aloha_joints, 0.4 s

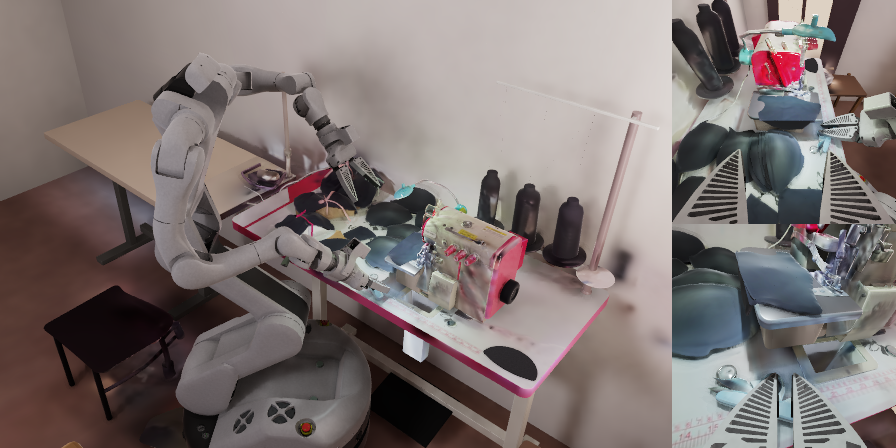R joints -80 -19 -25 -117 -4 -50 13, 508 -20 20, 65 39 -66, 61 -78 14, 17. L joints 105 67 -34 -144 -85 58 11, 430 195 233, 59 -38 -71, -55 -84 0, 104. Camera 530 -1547 1299, -9 82 -56, 99 11 0
[1.834, 1.166, -0.599, -2.519, -1.480, 1.020, 0.196, 0.87, -1.399, -0.325, -0.429, -2.047, -0.074, -0.868, 0.232, 0.14]

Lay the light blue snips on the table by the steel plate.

[1.834, 1.166, -0.599, -2.519, -1.480, 1.020, 0.196, 0.88, -1.410, -0.357, -0.387, -2.226, -0.068, -1.023, 0.282, 0.15]
